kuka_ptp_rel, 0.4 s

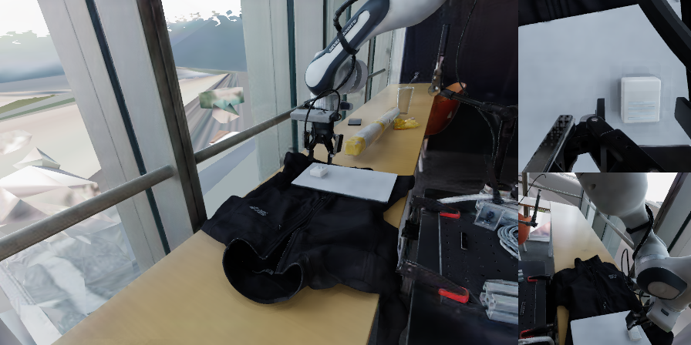R joints -17 44 -2 -91 12 132 71, 658 -193 74, 1 14 -99, 99 -14 -1, 68. Camera 338 575 418, 55 -72 -41, -81 -57 -9

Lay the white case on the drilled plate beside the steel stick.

PTP_REL {A1 -0.41, A2 1.66, A3 0.27, A4 1.00, A5 0.22, A6 0.30, A7 -0.92}
GRIP(67.8)
